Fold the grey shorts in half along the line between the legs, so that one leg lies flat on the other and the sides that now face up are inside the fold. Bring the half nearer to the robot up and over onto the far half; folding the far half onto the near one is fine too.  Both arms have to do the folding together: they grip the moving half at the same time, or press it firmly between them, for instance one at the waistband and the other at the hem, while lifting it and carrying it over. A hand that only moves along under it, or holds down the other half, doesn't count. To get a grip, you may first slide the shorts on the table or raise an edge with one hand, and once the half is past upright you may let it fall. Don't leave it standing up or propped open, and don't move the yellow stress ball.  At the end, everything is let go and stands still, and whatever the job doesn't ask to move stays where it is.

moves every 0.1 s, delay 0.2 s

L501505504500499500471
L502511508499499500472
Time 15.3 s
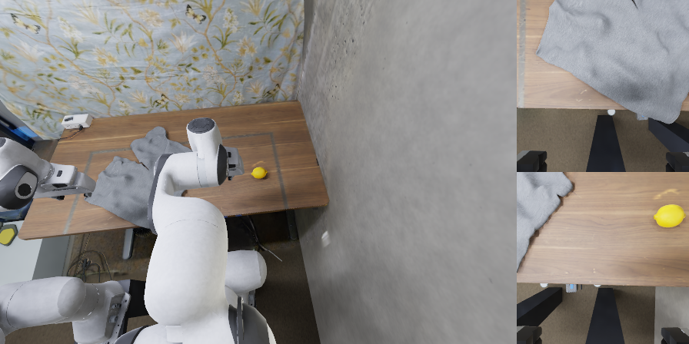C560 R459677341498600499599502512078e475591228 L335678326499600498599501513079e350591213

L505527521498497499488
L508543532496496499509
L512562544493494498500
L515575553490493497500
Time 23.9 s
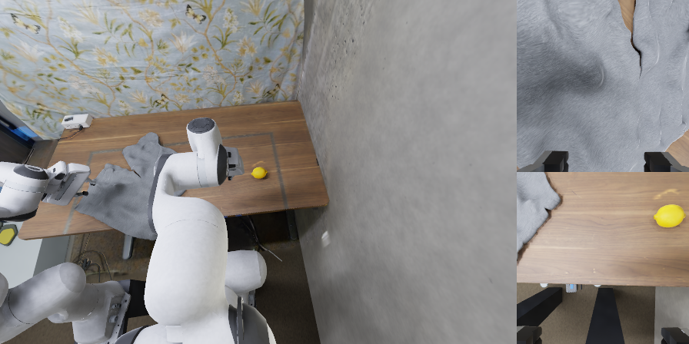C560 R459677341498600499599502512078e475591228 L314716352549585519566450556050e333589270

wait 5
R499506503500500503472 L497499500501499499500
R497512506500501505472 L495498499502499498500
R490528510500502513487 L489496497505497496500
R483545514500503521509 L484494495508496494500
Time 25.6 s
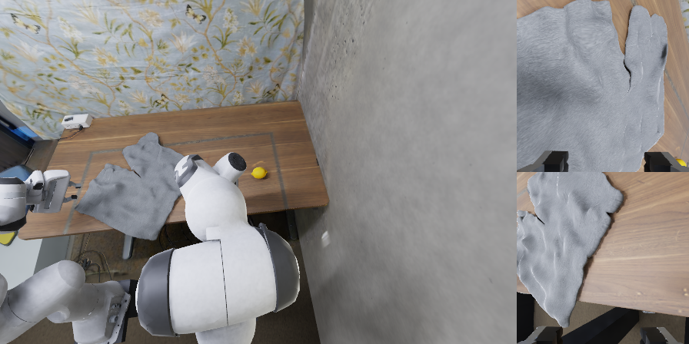C560 R436707340438579504579562504051e482585257 L301714347557572540549431553050e328589268

R432560454501506533500e411510585 L474509497512494491500
R430562452501506535500e389523592 L472511499512494490500
R430564451501507536500e371543598 L471513499513494490500
R434567451502507534500e360568601 L470515500513494490500
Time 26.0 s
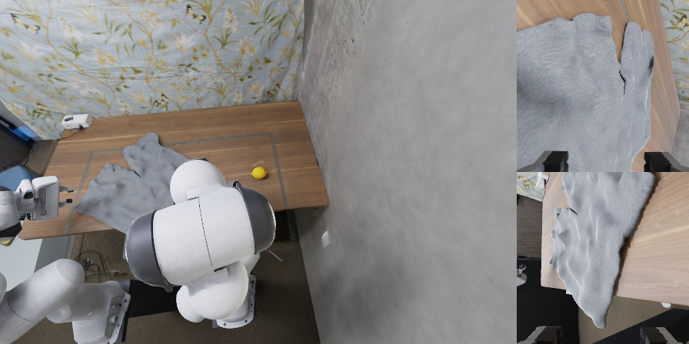C560 R417718327416554507554584501051e469587275 L295715343559562551540422549050e323591269

R441569455502506532500e361594599 L469517500513494491500
R445569457502506532500e375617595 L469519500512494491500
R450572464501504527500e398626582 L470521500512494491500
R454574470500504522500 L470522500512494491500
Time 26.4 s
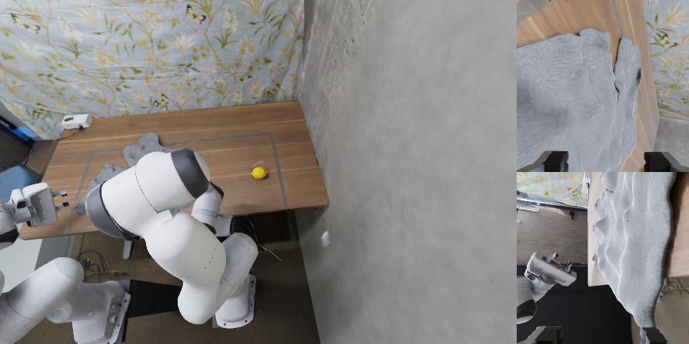C560 R397729312403519514519598500051e440602297 L288719341561551561529414543050e314595272

R467567484499504513500 L475519501511496493500
R477555495499503507500 L479515503509497495500
R480537508500503503500 L486509505506498497500
R479521517501503502500 L490504507505499498500
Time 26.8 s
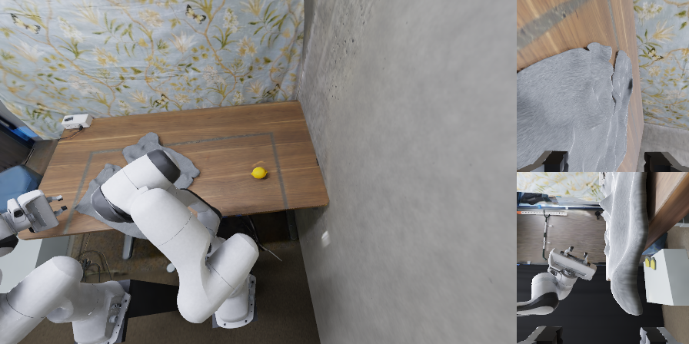C560 R386746303401503514503600499051e419627311 L283724339561542567521410537050e307600274

R475510521501503502500 L493500507504500499500
R474506520 L494498506504500499500
R476505518 L494498505503500500500
R479504515 L495499504503500500500
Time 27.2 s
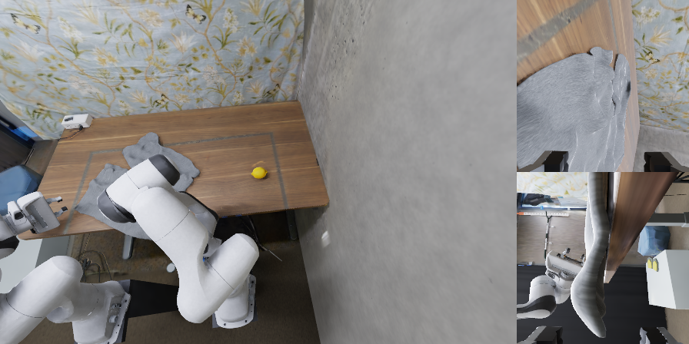C560 R379752307401500515500600501051e416635314 L281726340561539569519408535050e303603275

R485503512 L495500504
R489502509 L497501502
R494501507499503499500 L498502501
R496501505499503499500
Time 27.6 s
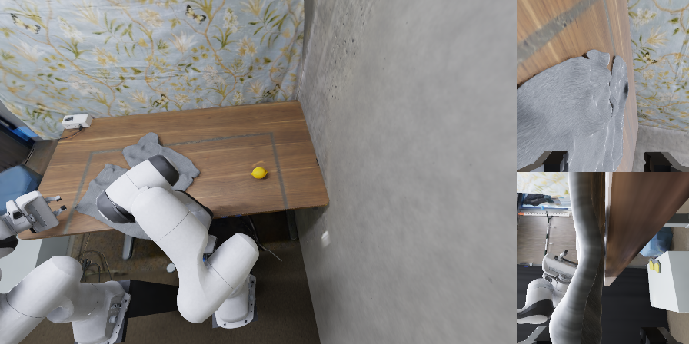C560 R374753310401499515499600501051e416635314 L280726341561538570519408533050e303603275

R498500504498502499500
R498500503 L501499502
R498500503 L501498501
R498500504 L501498501
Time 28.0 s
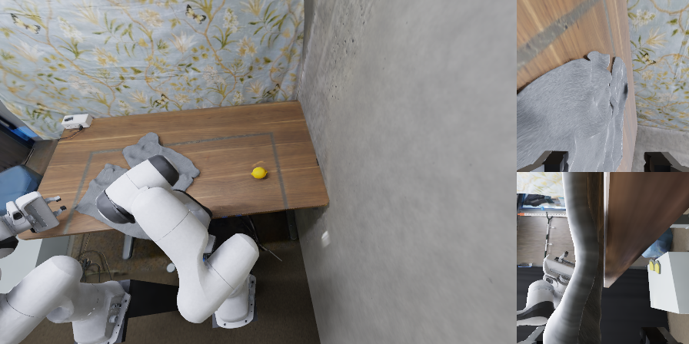C560 R373753311401499515499600501051e415635313 L279726341561537570519407533050e302604275

R498499503
R499499503
R500498502
hold
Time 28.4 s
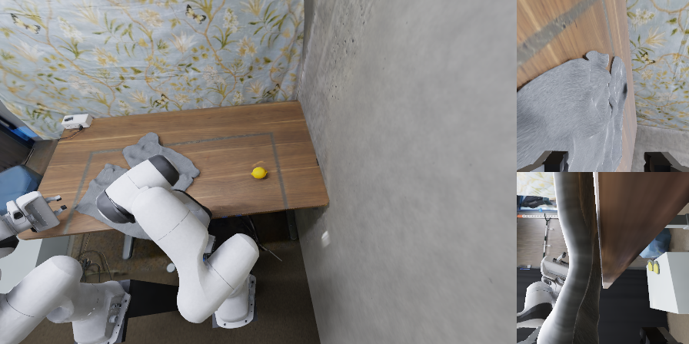C560 R373754311401500516500600499051e416635314 L280726341561537570519407533050e302604275

hold
hold
hold
hold
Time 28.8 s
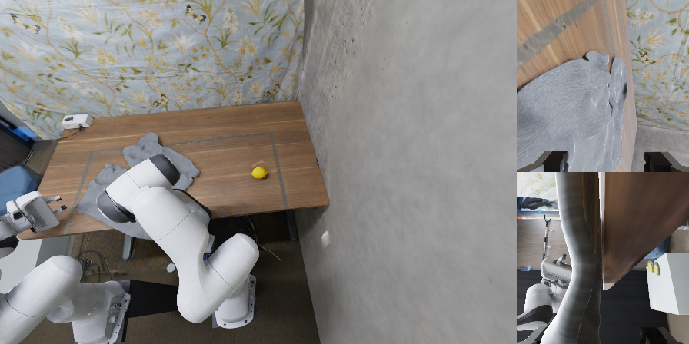C560 R373753312401500517500600499051e416635314 L280726341561537570519407533050e302604275

R501500499500500500460
R501500499500500500460
R501500499500500500466
R501500499500500500487
R501502499500500499495
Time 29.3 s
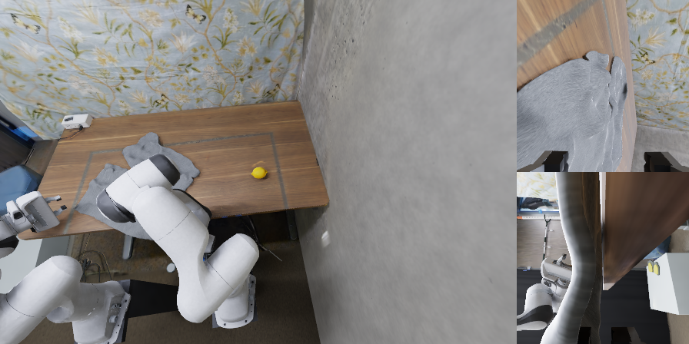C560 R373753312401500517500600499005e416635314 L280726341561537570519407533050e302604275

R501502499500500499495
R501502499
R501502499
R501502499
R501502499 L502501499
R501502499 L502501499
R501502499 L502500499
R501502499 L501500499
R501497499498500501496
R501493499496500502496
R502483500491500505496
R502473501486500508496
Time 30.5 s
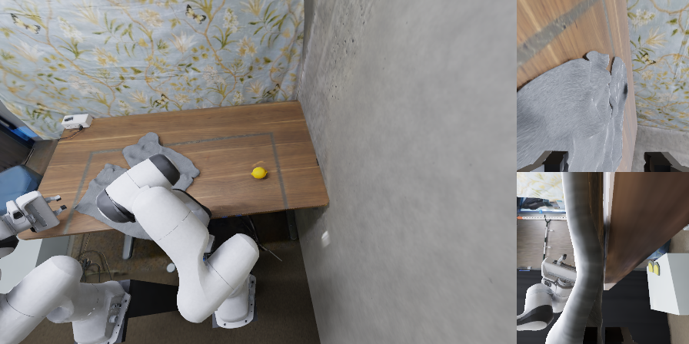C560 R373753312401500517500600499005e417634314 L280726341561537570519407533050e302604275

R502463503482500511496
R503456506481500514495
R505455507482500514495 L502501502
R507457509483499514495 L504503504
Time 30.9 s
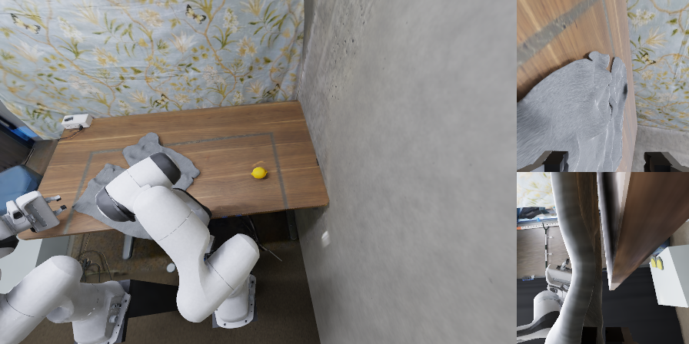C560 R373748312402497518494599484005e419630314 L280726341561537570519407533050e302604275

R507465507487499512495 L508505509
R506471506490499510495 L512508514
R504479503494499508495 L515510518
R502484501497498506495 L517513520
